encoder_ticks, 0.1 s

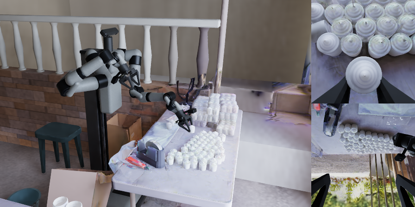R joints 48 80 112 -139 23 -66 -92, 282 -241 373, 57 1 -82, -2 100 1, 89. L joints 4 -20 -20 -93 -17 61 2, 561 -39 63, 63 -18 -75, -26 -97 1, 34. Camera 939 -1641 830, -33 88 -34, 93 36 0
2591,2957,3319,462,2312,1293,1007,89,2090,1815,1817,993,1850,2738,2066,34

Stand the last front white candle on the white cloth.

2591,2957,3319,462,2312,1293,1007,89,2134,1965,1750,752,1884,2869,1996,27
